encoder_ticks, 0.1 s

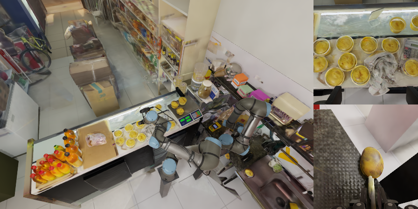R joints -142 -126 -143 -46 90 -208, -18 -496 -130, -44 58 -69, 50 79 34, 19. L joints -46 -54 -111 -85 73 40, 373 364 425, 48 1 -88, 1 -100 -1, 88. Camera -321 567 1529, 58 -26 -77, -41 -91 0
434,618,424,1520,3075,-319,19,1523,1436,790,1086,2875,2499,88

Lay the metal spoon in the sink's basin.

433,597,409,1555,3075,-319,19,1523,1436,790,1086,2875,2499,88
